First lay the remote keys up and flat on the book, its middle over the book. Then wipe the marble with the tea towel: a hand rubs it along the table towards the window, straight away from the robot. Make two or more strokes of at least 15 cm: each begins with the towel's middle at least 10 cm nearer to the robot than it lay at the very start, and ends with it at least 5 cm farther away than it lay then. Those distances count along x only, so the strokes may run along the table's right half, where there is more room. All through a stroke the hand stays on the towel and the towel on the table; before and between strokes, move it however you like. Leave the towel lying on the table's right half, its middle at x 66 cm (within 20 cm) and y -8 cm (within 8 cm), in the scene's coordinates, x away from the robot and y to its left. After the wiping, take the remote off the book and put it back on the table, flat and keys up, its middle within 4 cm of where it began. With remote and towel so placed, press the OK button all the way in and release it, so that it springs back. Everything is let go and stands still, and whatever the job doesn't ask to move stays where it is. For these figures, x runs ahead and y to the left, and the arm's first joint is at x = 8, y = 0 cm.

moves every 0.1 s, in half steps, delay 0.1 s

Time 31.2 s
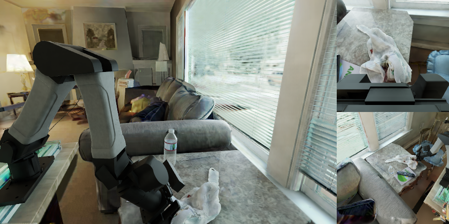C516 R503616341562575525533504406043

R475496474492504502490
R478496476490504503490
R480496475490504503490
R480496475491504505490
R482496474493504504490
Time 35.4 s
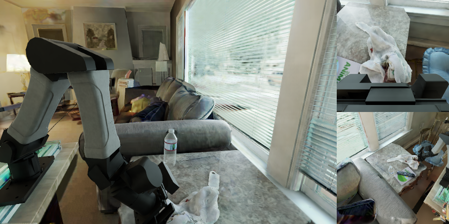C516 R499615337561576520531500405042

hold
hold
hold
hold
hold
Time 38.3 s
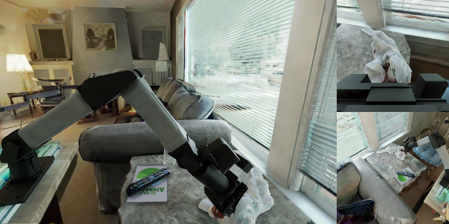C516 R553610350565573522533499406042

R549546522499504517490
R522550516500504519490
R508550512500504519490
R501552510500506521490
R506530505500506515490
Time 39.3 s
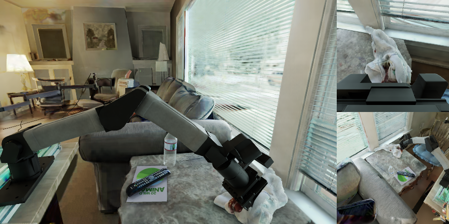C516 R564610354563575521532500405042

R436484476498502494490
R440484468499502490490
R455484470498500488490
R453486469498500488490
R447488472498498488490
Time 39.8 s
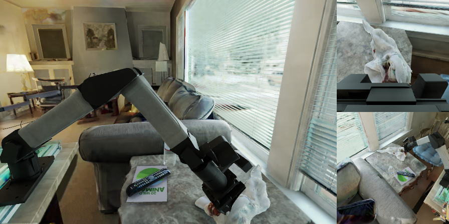C516 R548611351561577520530501405042

R440488475499498490490
R435492474499496490490
R437494473497496490490
R435496472497496490490
R433498473498496492490
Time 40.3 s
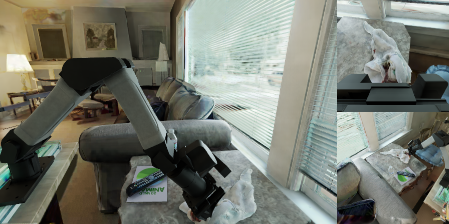C516 R531611346562576520530501405042

R431500473498496492490
R440502477498496492490
R438504477498496494490
R437506478498496494490
R438508482499496496490
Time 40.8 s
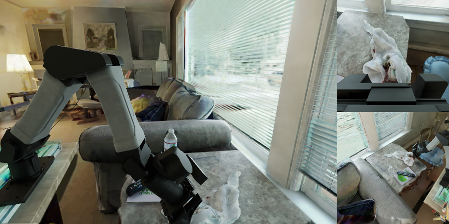C516 R516613342562576520530501405041

R445512484499496498490
R466514492500496500490
R480516498498496501463
R501514504499496503463
R515516508499498503463
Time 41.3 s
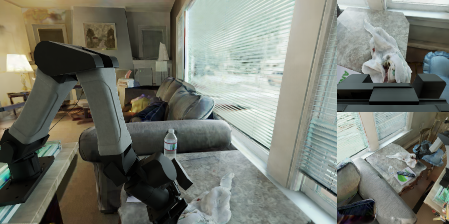C516 R508614339562576521530501405038

R540516513
R562518518
R570524524500500508490
R567528525500502513490
R546534519501504516490
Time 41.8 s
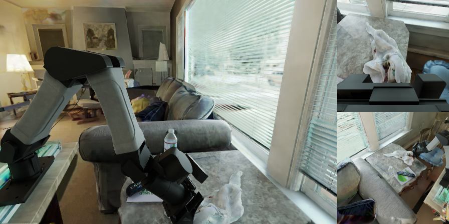C516 R521611342565572522533499406038

R539540517501506516490
R541544517502506518490
R546546519500506519490
R553540521499504517490
R556538525499504517490
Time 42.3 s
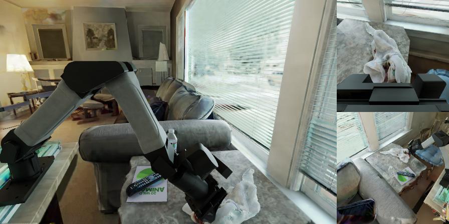C516 R537611346565573522533499406038

R551540522501504516490
R550544520499506517490
R543548518500506519490
R534550517500506519490
R526550515500504519490
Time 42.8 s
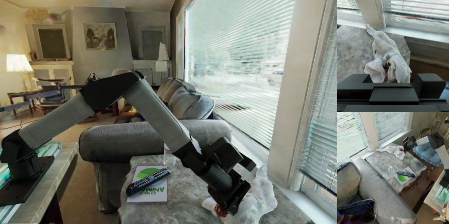C516 R555610351566572522533499406038

R514552512500504519490
R509554510500504519490
R503554510500504519490
R490554507499504517490
R487550506499504517490
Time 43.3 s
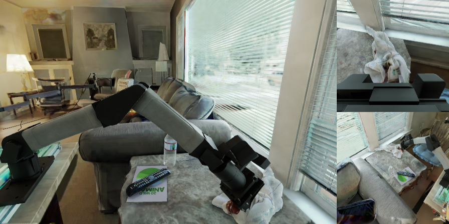C516 R564610353565573522533499405038

R485546505498504515490
R493542504498504513490
R494540506499504511490
R495540506499502511490
R495542506499502511490
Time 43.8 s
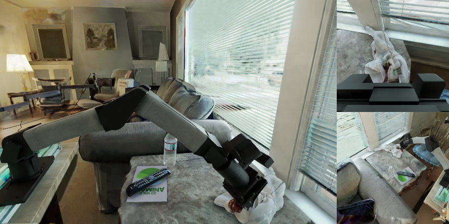C516 R566609354565573521532499405038

R490544503499502511490
R484546503500502513490
R480548502498504513490
R480548502500504513490
R482548502499502511490
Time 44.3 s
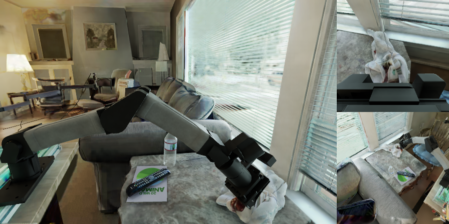C516 R568609354565573521532499405038

R482548502499502511490
R482544502499502511490
R486530502499502509490
R490514503
R490510503
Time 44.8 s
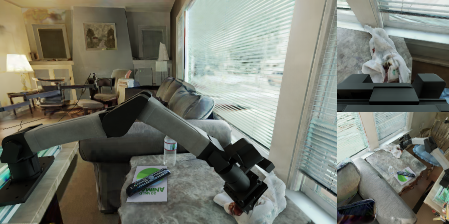C516 R567613354563575520531500405038

R492510502
R492510500
R492510500
R492510500
R492510500
R492508500
R494508502
R494508502
R494508502
R494506502
R494506502
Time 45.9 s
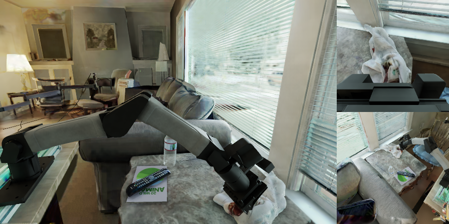C516 R566614354562576520530500405038

R494506502
R496506501
R496506501
R496504501
R496504501
R496504501
R480476498501502496490
R465446494501504489490
R441444491500506492490
R440440487498508488490
R468442485498508482490
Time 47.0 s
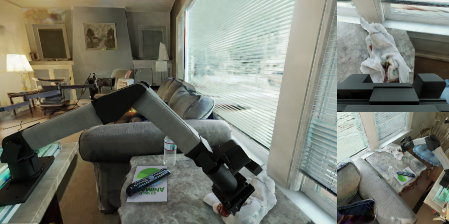C516 R554615354559578520529502404038

R471444482498510480490
R473442479499510477490
R475442481498510480490
R476446478498510480490
R484452476498510480490
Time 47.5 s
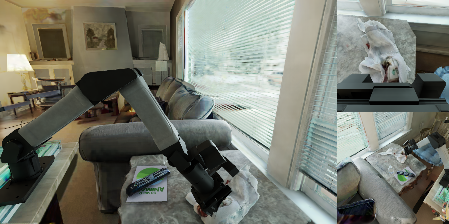C516 R539616354559579519527503404038

R484454476498512482490
R495454476497510482490
R502462479498510486490
R504468478496508489490
R504472480497508490490
